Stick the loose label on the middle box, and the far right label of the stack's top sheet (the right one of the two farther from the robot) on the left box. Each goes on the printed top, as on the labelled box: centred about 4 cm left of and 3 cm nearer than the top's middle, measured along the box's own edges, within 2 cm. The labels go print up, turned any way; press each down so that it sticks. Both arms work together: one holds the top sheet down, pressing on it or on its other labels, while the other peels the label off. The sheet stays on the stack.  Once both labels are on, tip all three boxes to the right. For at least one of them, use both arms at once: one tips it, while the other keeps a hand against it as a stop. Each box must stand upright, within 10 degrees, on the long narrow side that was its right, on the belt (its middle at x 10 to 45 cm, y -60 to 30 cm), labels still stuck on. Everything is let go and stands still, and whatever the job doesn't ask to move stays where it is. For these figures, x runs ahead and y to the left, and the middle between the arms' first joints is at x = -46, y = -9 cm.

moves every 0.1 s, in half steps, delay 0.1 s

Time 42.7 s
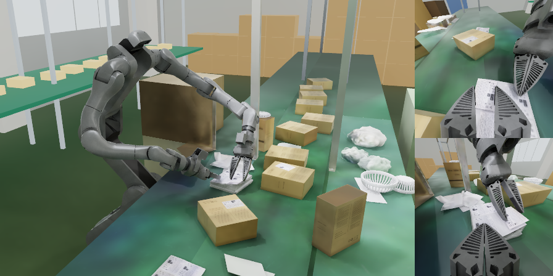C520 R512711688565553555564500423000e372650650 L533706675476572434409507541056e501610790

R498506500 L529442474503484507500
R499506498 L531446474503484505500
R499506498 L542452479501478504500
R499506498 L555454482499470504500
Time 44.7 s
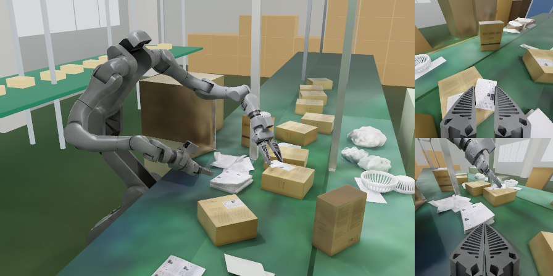C520 R503695661573554543551500414000e358643647 L579687679533570437411501455056e497614796

R486494464502508499500 L513504513500484502500
R484490445502512499500 L526500522500478502500
R478490435502514500500 L525504524500476502500
R486494464502508500500 L513506513500486502500e486526491
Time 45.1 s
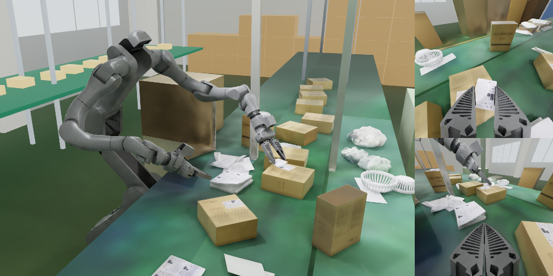C520 R499694650576553537544500410000e354642648 L584687684542570442418501443056e495618795

R486496462502508499500 L510506517500484502500e484526490
R482492445502510499500 L518506527500478500500
R480490434500514498500 L518506529500476502500
R488494462500508498500 L507508516500486502500
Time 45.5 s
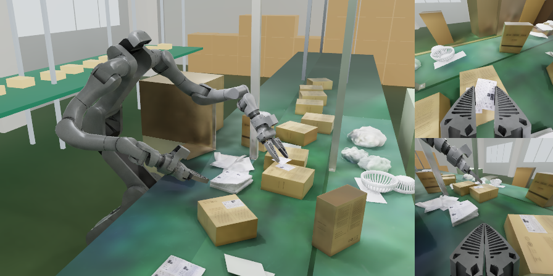C520 R496693639579553532537500407000e352641648 L589687689549570448427501432056e492622793

R489496460502508499500 L506506518500484502500
R487492442502512499500 L515502532500478502500
R483492430500514498500 L515504534500476502500
R489496460502508499500 L504506519500486502500
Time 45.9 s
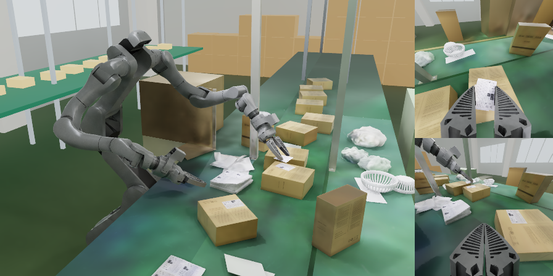C520 R493692628581553525530500405000e350640649 L593687695556570456437501422056e490627792

R491498461502506499500 L501506521500486502500e492510500
R489496442500508498500 L510504535500478502500e488514499
R488496427500512498500 L518502547500474500500
R496496456500508498500 L507502524500484502500
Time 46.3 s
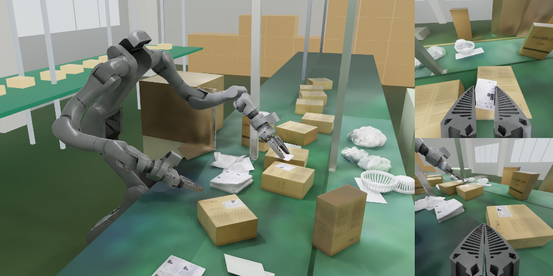C520 R490693617582553521524500403000e350640648 L595687702561570464449500414056e487630790

R498496456500506498500 L500506525500484502500
R497496440500508498500 L507504541500478502500
R495498425500510498500 L506506546500476502500e483518494
R500494455501506496500 L500506525500486502500e493506503
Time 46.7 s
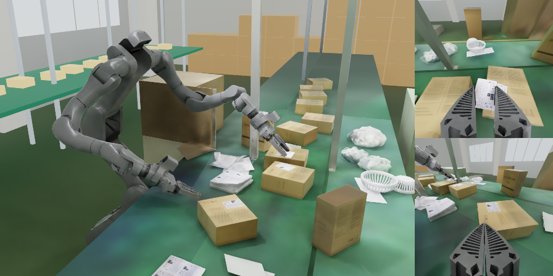C520 R487694606583554516518501402000e351640647 L597687709565571473461500408056e484633788

R501496453501504496500 L505502532500484500500
R499500440500506498500 L509502549500478500500
R499502424499508498500 L505504550498474501500
R503496451 L500504529498484501500
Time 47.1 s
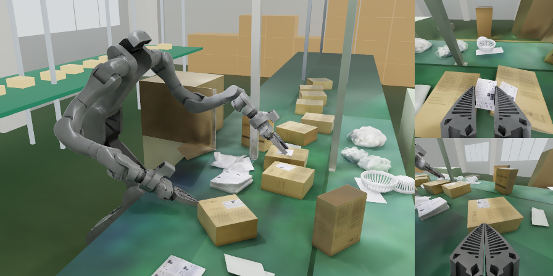C520 R485696595583554513514501401000e354640645 L599687718568571482474500403056e482636787

R503496449499504498500 L500504527498484501500
R500500436499506498500 L506502545500478502500
R499502424499508498500 L507502551500474502500
R503498449 L503504531500484502500
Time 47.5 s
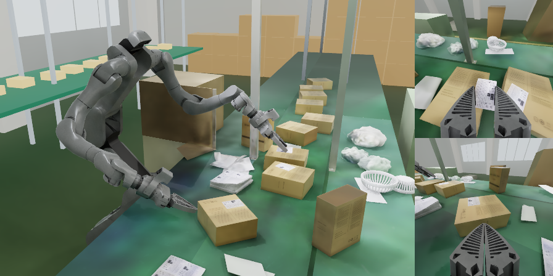C520 R484698584584554509510501401000e358640641 L600687726569572491488499401056e479638784

R505500450499504498500 L504506536500482502500
R504506437499506498500 L508506555502476500500
R504510429499508498500 L507504559502472500500
R522516448 L507506565501470502500e484512455
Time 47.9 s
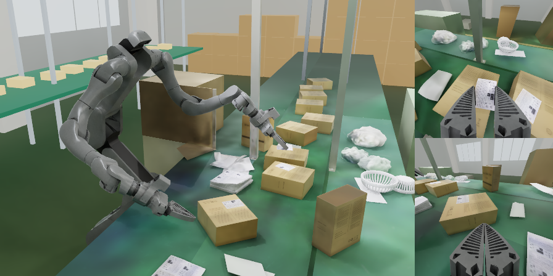C520 R483701572584554505505501400000e363641638 L601687734569572501502499400056e478639780

R539526466499504498500 L508506572500466502500e485508447
R536514478 L500506535498478501500
R541512491 L503512531500482502500
R546520505 L507516543501482502500
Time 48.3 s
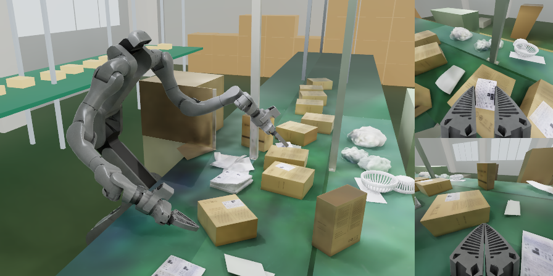C520 R487707566584554503503501400000e371642636 L602688745567573513520499402056e476641773

R543516508 L506512538500484502500e496500466
R534506504 L503516530500490502500e492500465
R526502504 L498524508497496503500
R520502503 L500524510499496504500
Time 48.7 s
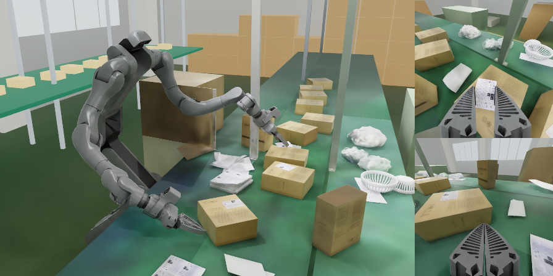C520 R493711568584554503503501400000e376643636 L603691752565574519529500404056e475641769

R518500502 L502518517
R514498501 L503510513502496500500
R512496501 L503510515e496500483
R508496500 L503510513500496500500e494500480
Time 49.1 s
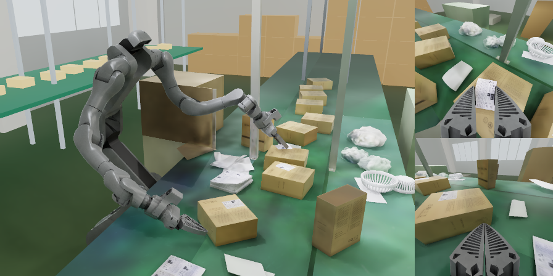C520 R494712568584554503503501400000e378644636 L603694755563575521531500405056e475640769

R508494500 L498512500
R508494500 L499512504
R508494500 L500512510501498502500
R506496501 L499512514
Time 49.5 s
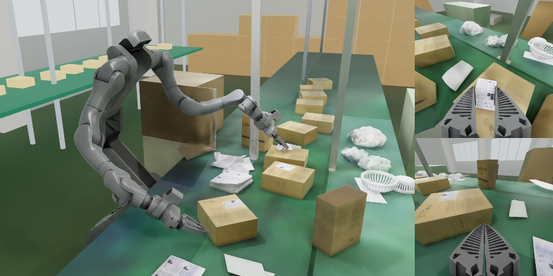C520 R495712568584554503503500400000e378644636 L603696755563575520532499405056e475640767

L502506511
L502504511
L502502511
L502500509e498500491
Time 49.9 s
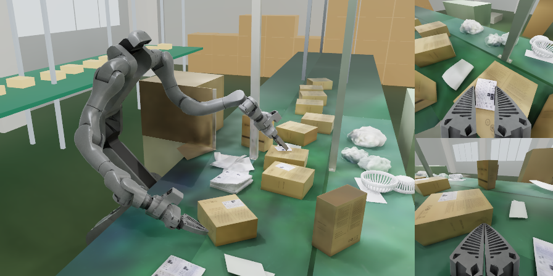C520 R495711568585553503503500400000e379644636 L603697755562576521532500405056e475640767

L500500508e498500491
L499500496
hold
hold
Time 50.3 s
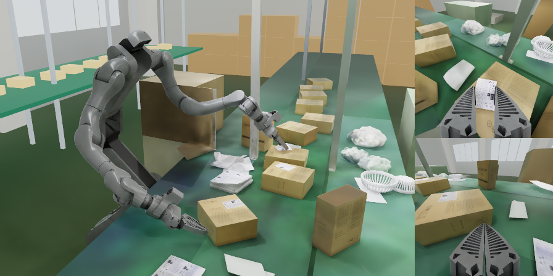C520 R495711568585553503503500400000e379644636 L604697756562575522532500405056e475640766

hold
L500502500500498500514
L500502500500498500510
L500498502500500500505
L499496504
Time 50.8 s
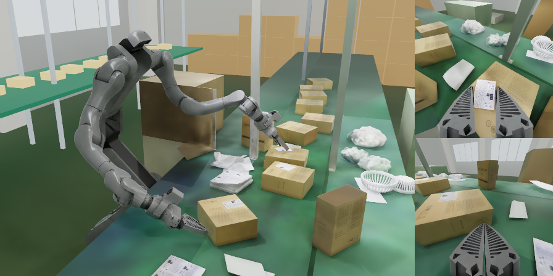C520 R495711568585553503503500400000e379644636 L604697756562575522533500405066e475640766

L501490502502500490500
L501488502506500483500
L499498506510498476470
L498504510511498472470
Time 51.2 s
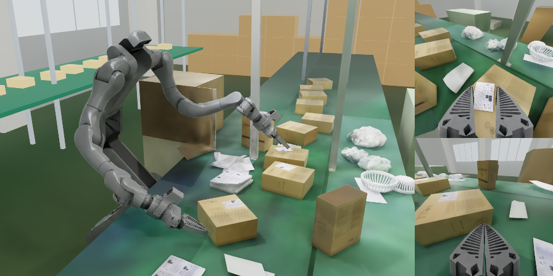C520 R495711568585553503503500400000e379644636 L604694755568569523532500405058e471643767

L496512509510498474473
L495516511509498478490
L496520507505500489493
L496522507
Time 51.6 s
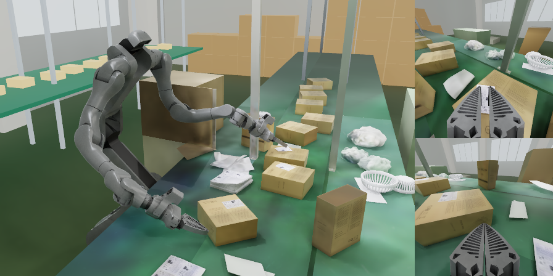C520 R495711568585553503503500400000e379644636 L605695756579555527533500406020e462648770

L495516503
L493514503
L494512501
L494510499
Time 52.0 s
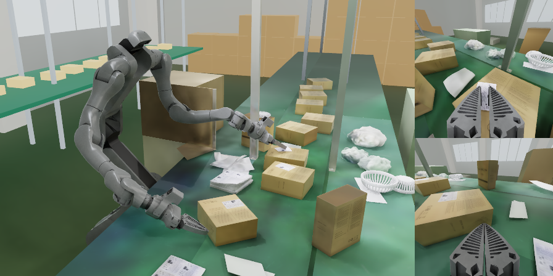C520 R495711568585553503503500400000e379644636 L604697757579555527533500405020e461649771

L490512498
L490514498
L488516497
L487520495
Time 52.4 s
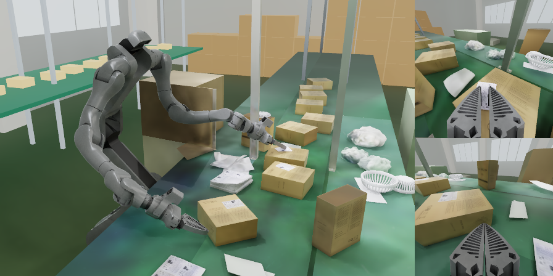C520 R495711568585553503503500400000e379644636 L604697757580554527533499406020e460649771

L489518495
L489518495
L491518496
L491518496
L491518496
L491518496
L491518496
L491518496
R508500502 L500504500
R518500504 L511490505
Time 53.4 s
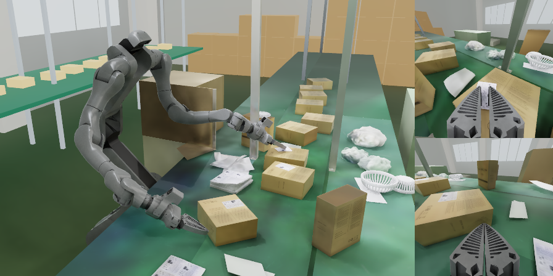C520 R495711568585553503503500400000e379644636 L603697757580553528533499406020e460649771

R525500506 L498472491
R530502505 L484454480
R534502502 L466454461500506500500
R538504503 L456464453500510500500
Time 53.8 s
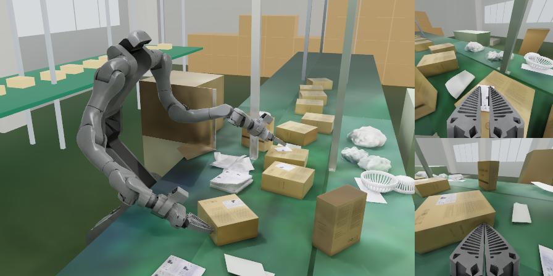C520 R501711569585553503503500400000e382644636 L602691754580554527532500405020e460649770

R538504503 L451470454500514500500
R524502502 L467484474498508500500
R526502502 L466498470498516500496
R536504504 L456502451499526498500
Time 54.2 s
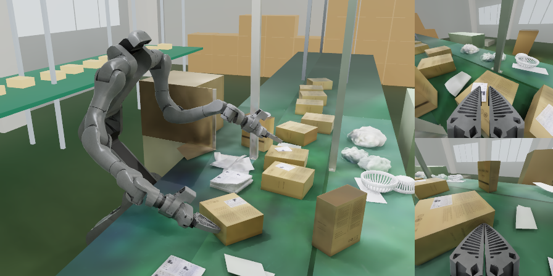C520 R507711570585553503503500400000e387645636 L595685747582553520524500403020e454651770

R537502507 L455504457500524498500
R539502509 L454508459500524498500
R543504510 L450504449500530498500
R537502511 L456506459500526500500
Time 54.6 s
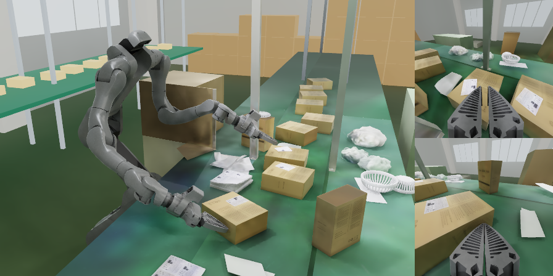C520 R515711572585553503503500400000e392645636 L587684736586551505506499400017e446654777

R537500511 L456508461500524500493
R542502516 L452504450500528498493
R536504514 L457506457500526498500
R500500500500500500500 L500500500500500500500
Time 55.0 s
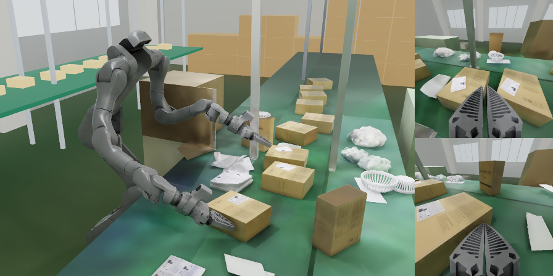C520 R522711574585553503503500400000e396645636 L579684727586550489487499401009e442655785

R500500500 L500500500500500500500
R495502497 L496498491
R498504500 L493502494
L497502497
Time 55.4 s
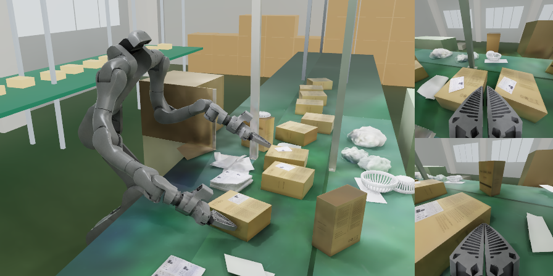C520 R523711574585553502503499400000e397645636 L578684726586550487486499401009e441655788

L499502498
L499502498
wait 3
R503498505501500502500 L492500490500504500500
R508498510 L484500480500508500500
R515496514 L470502462500516498500
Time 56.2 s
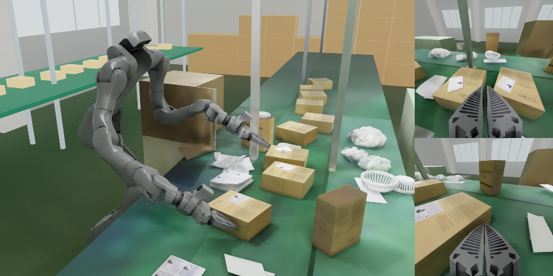C520 R523711575585553503503500400000e397645636 L577684725585550485483499401009e440655789

R522496513 L458504449500522498500
R520496513 L466504461500518498500
R518498512 L466502461500518498500
R518500512 L460502452500522498500
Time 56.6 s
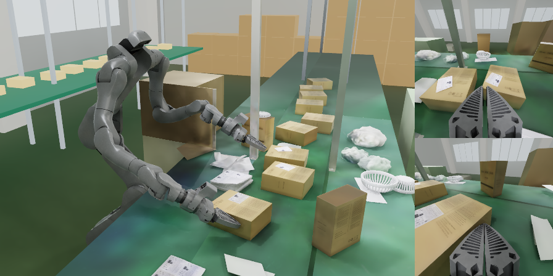C520 R527710577585553503503500400000e399645637 L570685716583549474471499404009e439654793

R520500513 L453504444500524498500
R512500509 L472502469500514498500
R512500511 L475504467500512498500
R515502514 L466506453499518498500
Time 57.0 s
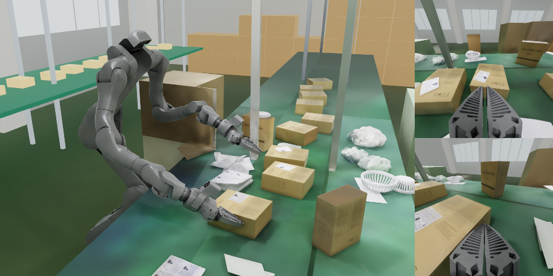C520 R530709578585553503503500400000e400645638 L563686706579548463458500409009e438653798

R519502517 L460510443499522498500
R512502511 L476506470500512498500
R508502510 L477510468500512498491
R510502510 L468512452500516498491
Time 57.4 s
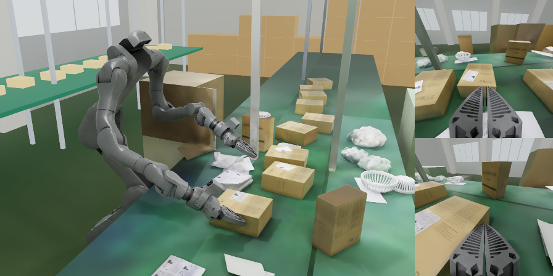C520 R532709580585553503503500400000e401646638 L556687697575547453448499415004e439653801

R513504513 L464516444500520498500
R508504510 L482508471501512496500
R496504501501502502514 L486508472501510496500e502500499
R485506494501502502507 L473514455500514498500e506500493
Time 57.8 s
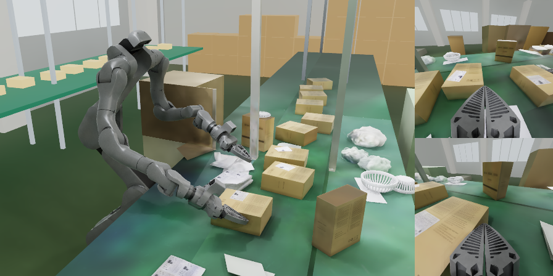C520 R534709582585553503503500400000e402646639 L549689687570546445438499421000e441652802

R479508491500502500506 L464518442500518498500
R483508492 L485508468501510496500
R472508487500502498516 L486508470501510496500
R457508480500502498517 L476512453501516496500
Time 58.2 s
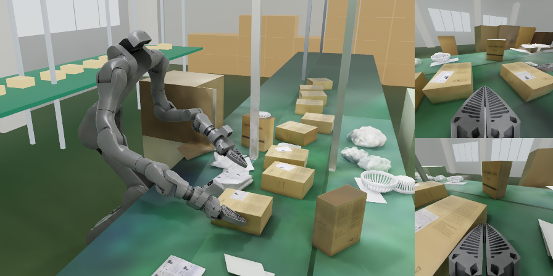C520 R532709581585553502503500400006e400646639 L543692678564545438431499428000e442652801

R446514477500504498511 L470516444501518496500
R464512486 L489508469501510496500
R467510492500504498527 L487508468500510498500
R463506491501504494526 L478512454499514498500
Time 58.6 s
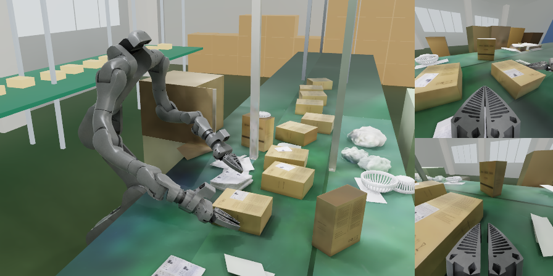C520 R525711578586551501501500400024e396647640 L537695668558545431424499435000e445652800

R455510492501506494516 L470516442499518496500
R468512497 L487510466501510496500
R464510496501504496527 L489508467501510496500
R455506490500506492526 L478512454501514496500
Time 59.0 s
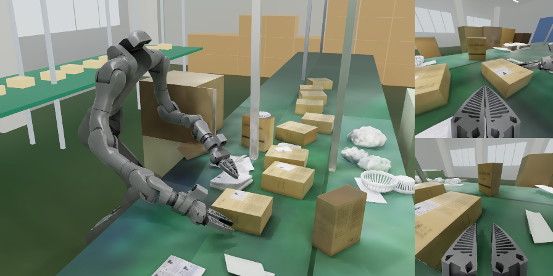C520 R519711576588548499498500400048e390648642 L531698659551544426418499443000e449651798

R456510494499506494516 L479510456499514498500
R454514495499508494528 L492504472499508498500
R455508492499508494526 L496502481501506496500
R454512494501506494516 L495502485
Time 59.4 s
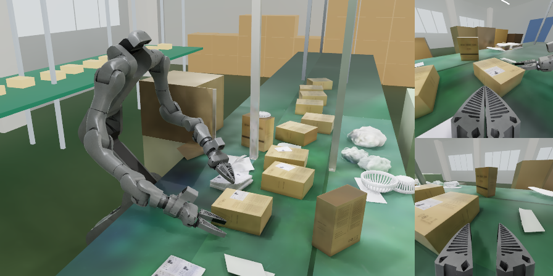C520 R511712575590544495494500400084e385649645 L526700652545543422413499450000e452651795

R463508493501506494524 L504498493e498502491
R468510495501504496522 L507498497
R475508494500504498513 L506500501
R477506493 L503502503
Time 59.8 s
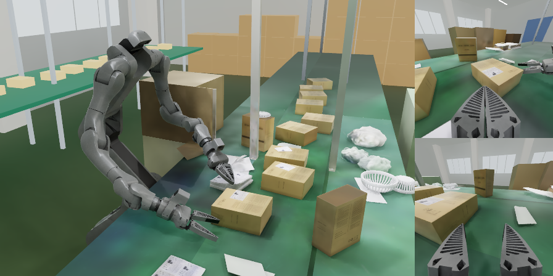C520 R506713574591540492491500400111e381650647 L526700650544542421413500451000e452651794

R481504495500504498500 L503502503
R482502496 L505500503
R484504496500502498508
R485502494500502498508
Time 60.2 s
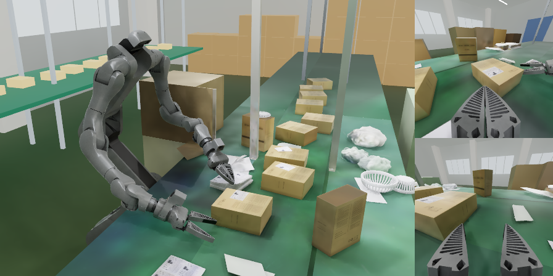C520 R503713573592539491490500400113e380650648 L526700650544543421413500451000e452651794

R483504494500504498506
R487504495
R491504496
R493500494
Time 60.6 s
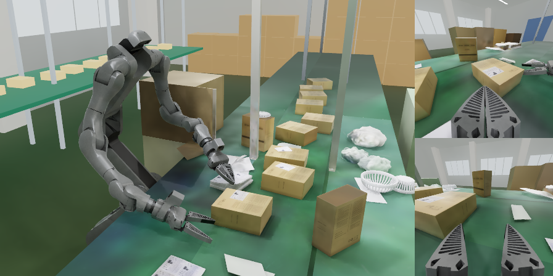C520 R501714573592538490489500401118e379651649 L526700650545543421413501451000e452651794

R493502494
R493502496
R497500497
hold
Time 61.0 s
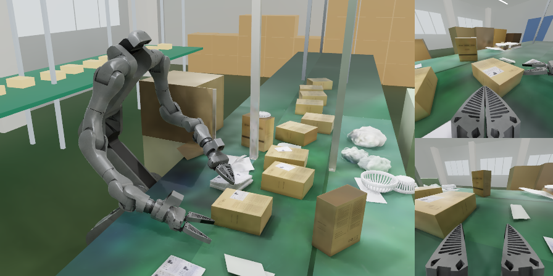C520 R501714573592538489489500401118e379651649 L526700650545543421413501451000e452651794

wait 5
R508502510500498500500 L500508490
R515500522500496500500 L500516482
R519500525 L499524471
R516502520500496500500 L502522472
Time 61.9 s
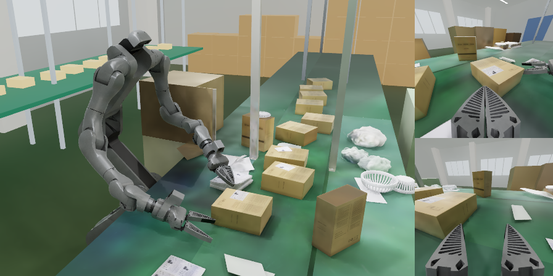C520 R502713574592538490489500401118e379651650 L526703648544543421413501451000e452652792

R512504517 L504518474
R513500515 L505514479498500500500
R513498513500496500500 L502512482
R510502510 L503508488
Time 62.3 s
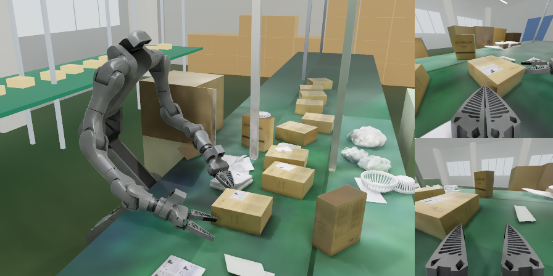C520 R504713577592538491490501400118e379651650 L526707644544543421413500451000e453652787

R506502508 L501506488
R505500505 L501504488
R505500505 L499504487
R505500505 L500504490
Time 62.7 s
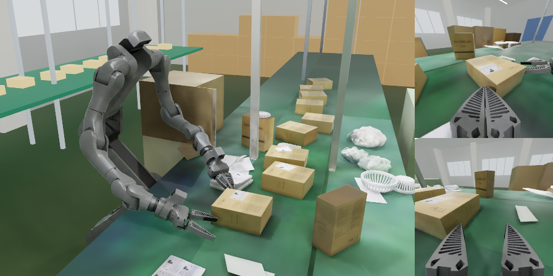C520 R504713577592538492491501400118e379651650 L526708641544543421412500452000e454652785

R505500505 L502504490
R503500505 L504502493
L503500495
hold
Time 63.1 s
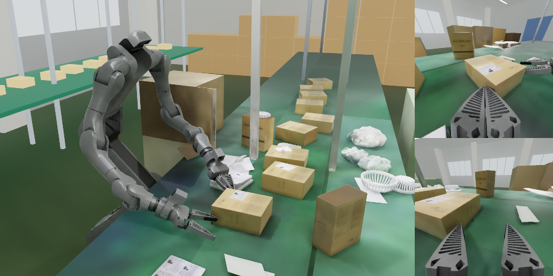C520 R505714578592538492491501400118e380651650 L526709640544543421412500452000e454652784

hold
hold
hold
hold
hold
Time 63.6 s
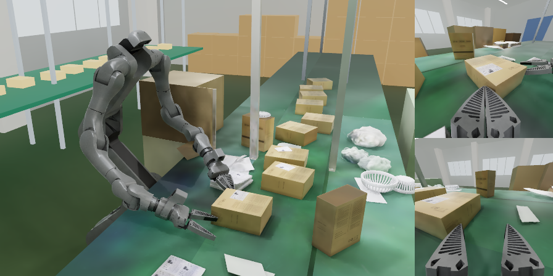C520 R505714578592538493492501400118e380651650 L526709640544542421413500452000e455652783

R503500503 L498500500
R506500508 L499500498
R507500506500500498500 L499500498500498500500
R503502505 L499500496
R501500504 L495502495
